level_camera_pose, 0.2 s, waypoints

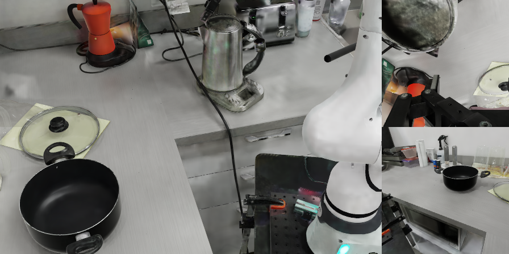R 41 673 1250, -43 90 6, -18 -2 -98, 84. Camera 991, 0 67 74, 100 0 0
R510668563457590506482498402084

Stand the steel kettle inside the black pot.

R531669568450587502495499400084
